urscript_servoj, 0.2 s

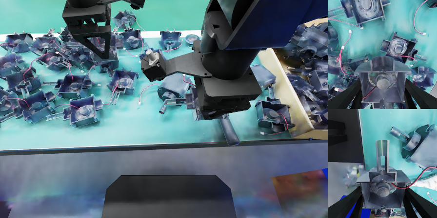R joints -116 22 111 -130 -105 -7 67, 366 -52 93, 0 0 -100, 100 6 0, 58. L joints 114 -39 -117 104 100 -21 -74, 511 161 103, 0 -1 -100, -98 -18 1, 58. Torso joints 180. Base. Camera 219 27 316, 51 -1 -86, 0 -100 0
servoj([-2.0191, 0.3925, 1.9460, -2.2764, -1.8323, -0.1241, 1.1662]) # right
rq_move(107) # right
servoj([1.9830, -0.6873, -2.0397, 1.8110, 1.7428, -0.3674, -1.2869]) # left
rq_move(108) # left
set_torso([0.180])
set_base([0.000, 0.000, 0.0000])

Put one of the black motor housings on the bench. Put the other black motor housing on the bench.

rq_move(211) # right
rq_move(212) # left
set_base([-0.006, 0.006, 0.0000])
